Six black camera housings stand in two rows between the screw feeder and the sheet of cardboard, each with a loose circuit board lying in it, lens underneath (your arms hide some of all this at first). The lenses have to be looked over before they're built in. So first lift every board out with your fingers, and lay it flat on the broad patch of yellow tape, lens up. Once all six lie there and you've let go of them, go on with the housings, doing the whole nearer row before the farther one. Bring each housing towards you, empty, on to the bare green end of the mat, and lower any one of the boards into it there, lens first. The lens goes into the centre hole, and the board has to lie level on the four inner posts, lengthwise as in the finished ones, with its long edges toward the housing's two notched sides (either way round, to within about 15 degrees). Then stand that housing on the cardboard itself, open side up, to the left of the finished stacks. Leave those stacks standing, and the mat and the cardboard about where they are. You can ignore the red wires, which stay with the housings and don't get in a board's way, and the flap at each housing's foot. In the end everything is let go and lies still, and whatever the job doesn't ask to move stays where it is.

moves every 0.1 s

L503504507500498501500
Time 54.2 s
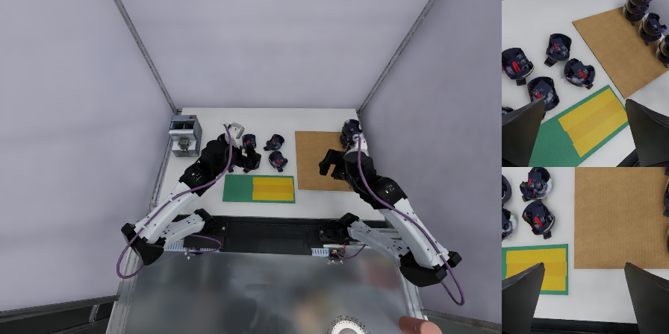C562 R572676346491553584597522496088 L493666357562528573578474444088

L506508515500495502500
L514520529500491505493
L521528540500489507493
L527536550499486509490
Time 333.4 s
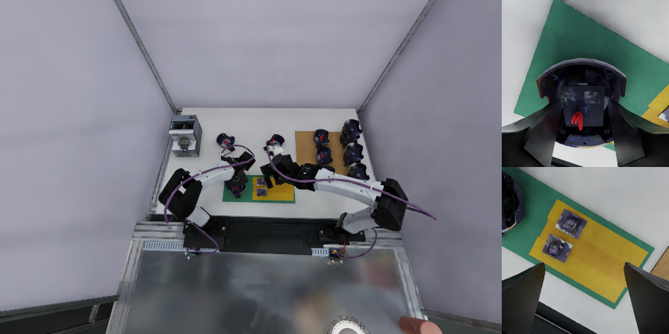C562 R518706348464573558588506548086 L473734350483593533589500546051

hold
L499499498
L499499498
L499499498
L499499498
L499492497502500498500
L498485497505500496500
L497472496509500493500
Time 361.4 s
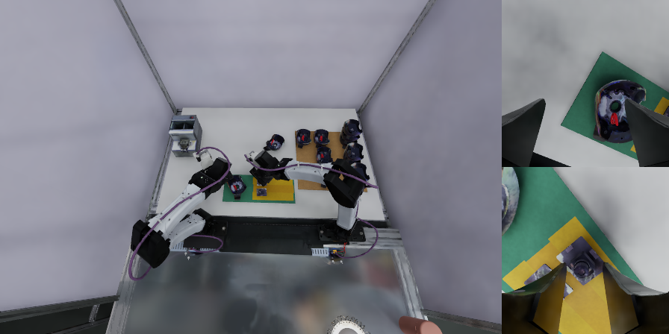C562 R504733357457584533565503576041 L453715350480574564586483547087

hold
hold
hold
hold
R501501498
R501501498
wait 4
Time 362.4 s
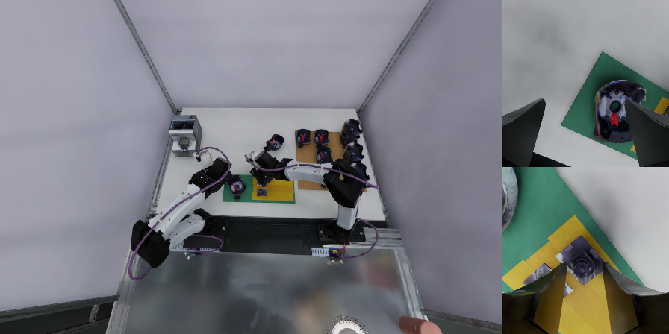C562 R504733356458584533565503576041 L453715350480574564586483547087

R499499500500500500466 L503498501502505500500
R499499500500500500466 L507496502504510501500
R499499500500500500476 L514492503509520502500
R500499500500500500492 L521492503512529503500
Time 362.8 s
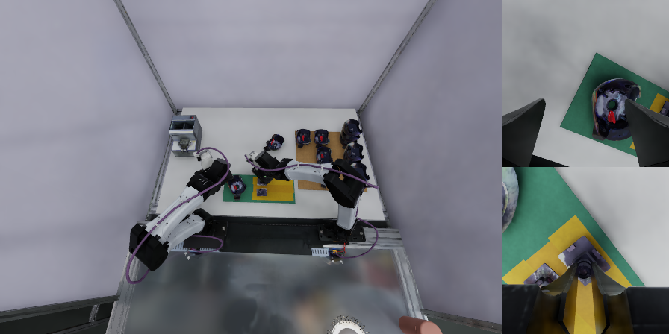C562 R504733356458584533565503576015 L455713350485570569590481539087

R500499500500500500492 L526492502515537505500
R500499500500500500492 L530490503517542506500
R501492499499500499490 L533488504519545508500
R503486497499500498490 L535487504520546510500
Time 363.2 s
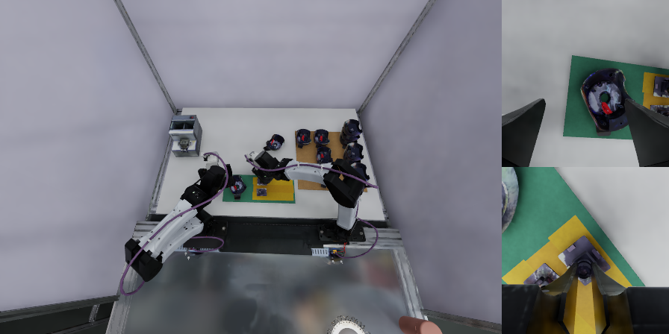C562 R504734356458585532565503576015 L460710349509559580598481503087

R503470496498500498490 L536486503520546513500
R500452497498500500490 L536485503521546515500
R499440499493502507490 L536485503522545517500
R500433499488505515490 L536485502523544519500
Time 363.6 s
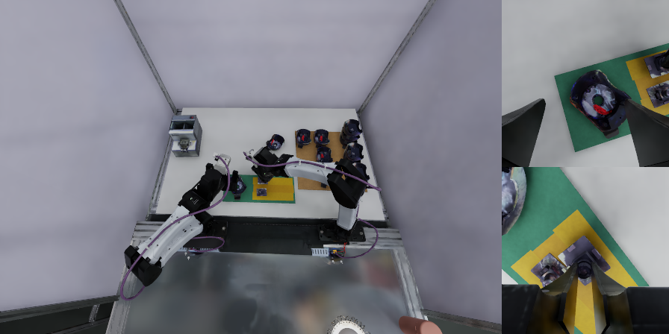C562 R504726355459586529565505576015 L467707349533548581593498464087

R506440500480510522490 L535483502525543519495
R512451501473514525490 L535482502527542520495
R515459501468516527490 L535482502529541519500
R512461499466516529490 L536482501531541519500
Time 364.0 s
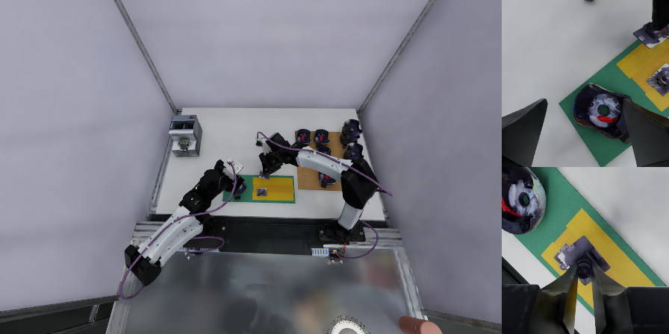C562 R508715359445582518571534561015 L474704350552541575573524436083

R509458496466515531490 L536481500533539518500
R509456494466514532490 L536480500535538517500
R510456493466513532490 L536480499537537516500
R511458494467513532490 L535479499539536514500
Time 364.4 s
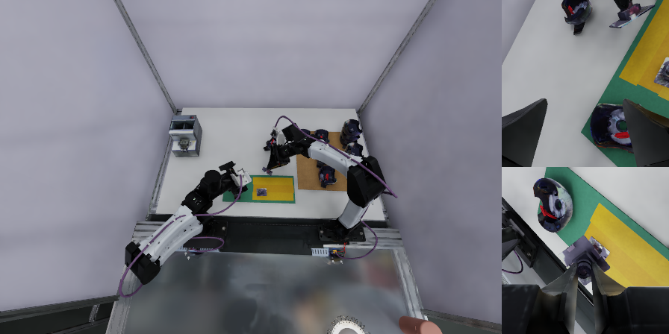C562 R513708361428570507567566532015 L481701350568533566544554428083

R510458496468513533490 L535478498541535513500
R510456498469513533490 L535477497543535511500
R510454499470513533490 L534475496544534510500
R511451501471513533490 L533474496546533509500
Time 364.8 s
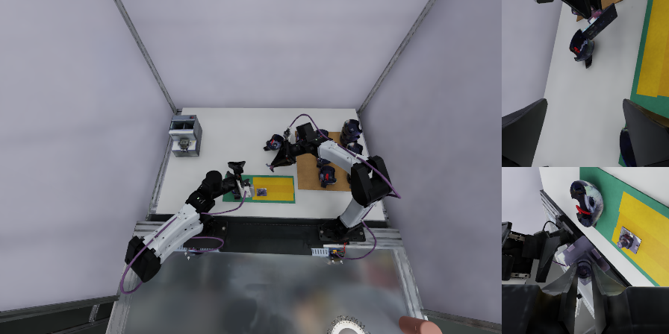C562 R517702362414551503551586497015 L489698350582524552514580441083

R511454501474512531490 L531473495547531508495
R511456501476510528490 L530472494548530506495
R509461501481507524490 L529473493549529505495
R508465500485505520490 L528473492550528504500
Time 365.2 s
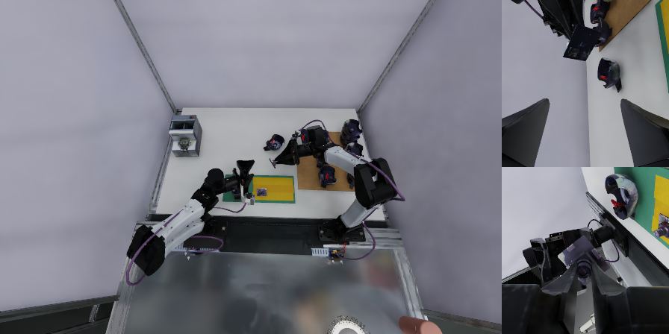C562 R520697363406533506530590468015 L497695351591517538494596473078

R507470499490503515490 L526474492549527503500
R506474497494502512490 L525475492548526503500
R505477497497500509490 L528477498539520501500
R505481496498500507490 L533478503530515500500
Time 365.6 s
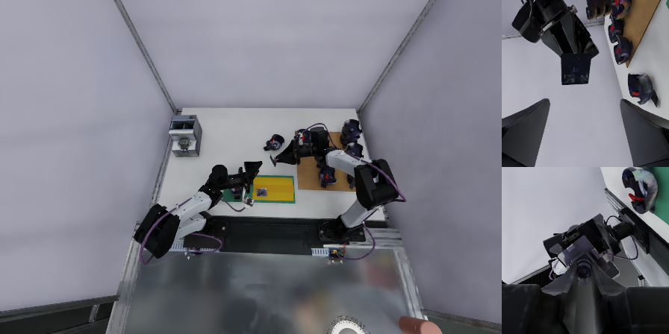C562 R521694364404526507521589460015 L503696352596515525483598505077

R505484497499499505490 L532478506521511498500
R506486497500499504490 L530474506516508496500
R506487496501498504490 L521475505512505495500
R505488496501498504490 L515481504509504495500
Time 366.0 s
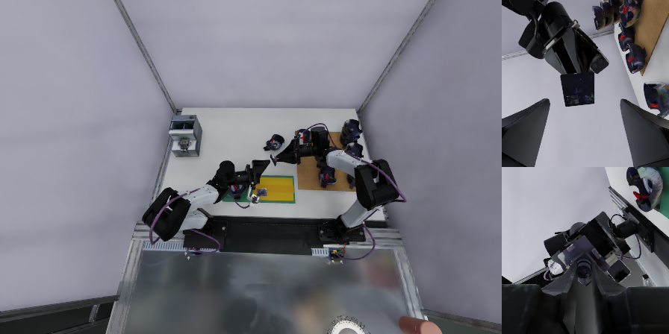C562 R521692364403524507519589458015 L511694354597513519483597515077

R504489496502498503490 L509483503507503496500
R502493497 L506485502506502496500
R501497498 L505484501506502497500
L505484501506502497500
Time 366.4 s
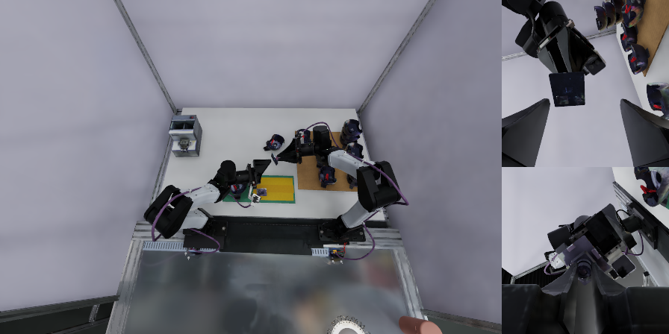C562 R522689363403521506517590460015 L512694355597513519484597516077

R500502501 L505485500506502497500
R500502501 L504486500505502497500
R500502501 L504488500505502497500
R500502501 L503492500503502498500
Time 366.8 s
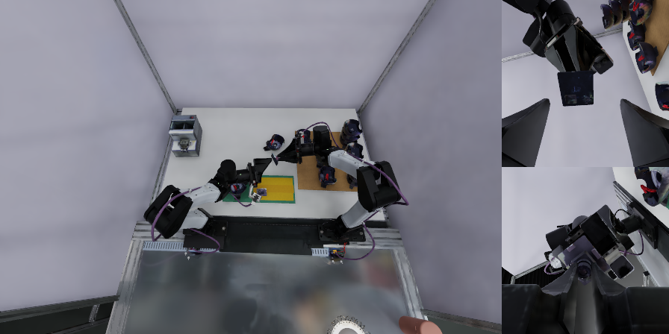C562 R522689363402521506517590460015 L512691355598510519486597520077

R500502501 L502495499502502499500
R500502501 L501499498
R500502501 L500502498
R500502501 L500502498
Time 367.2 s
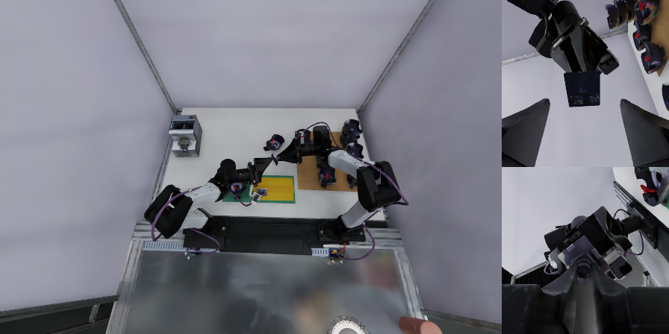C562 R522689363402521506517590460015 L513690355598509518487597522077

R500502501 L500502499
R500502501 L499502500
R500502501 L499502500
L499502501
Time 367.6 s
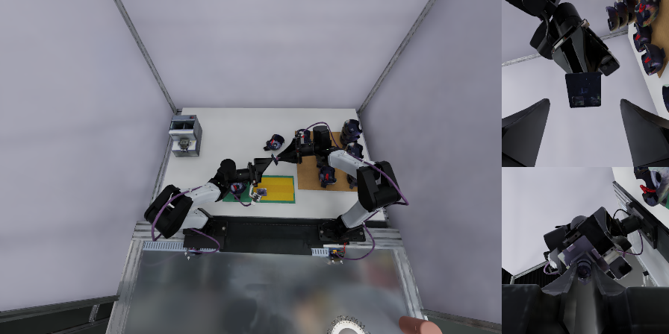C562 R522690363403522506518590460015 L513690355598509517487597522077

L499502501
L499502501
L500502500
L500502500
L500502500
L500502501
L500502500
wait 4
L506500505
L512498508499501500500
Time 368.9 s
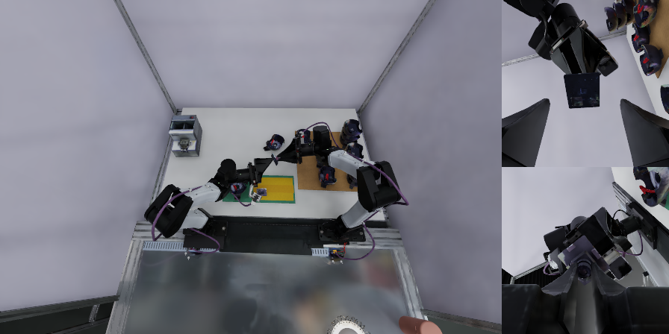C562 R522690363403522506518590460015 L513691355598510517486597521077

L517497511
L519493511500502499500
L516492507
L511492505
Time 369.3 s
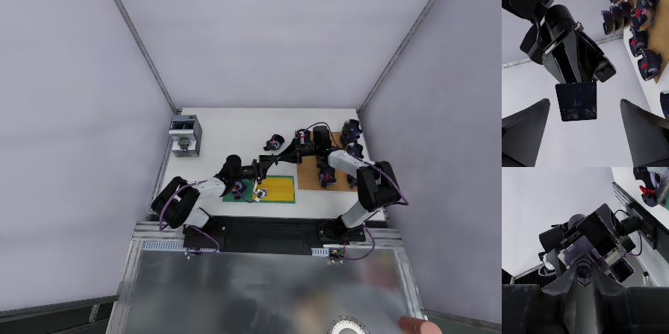C562 R522690363403522506518590460015 L518691358598512515486597520077

L507493502
L504493501
L503493501
L503492501
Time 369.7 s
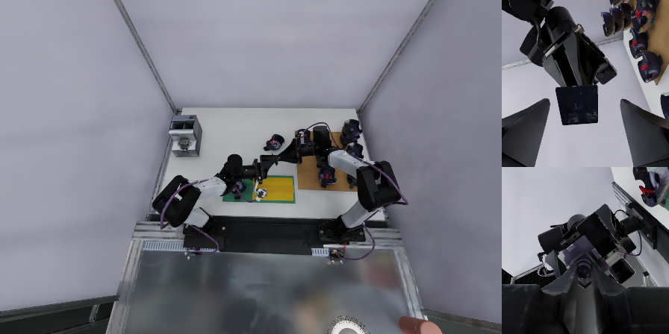C562 R522690363403522506518590460015 L519691359598512515485597520077

L502492501
L502493501
L501495501
L501497501
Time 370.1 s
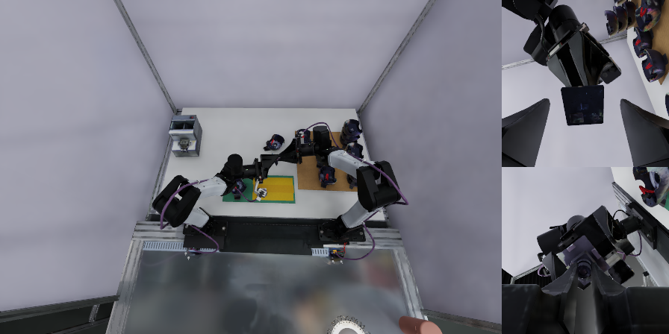C562 R522690363403522506518590460015 L519690359598510515487597521077

hold
hold
hold
hold
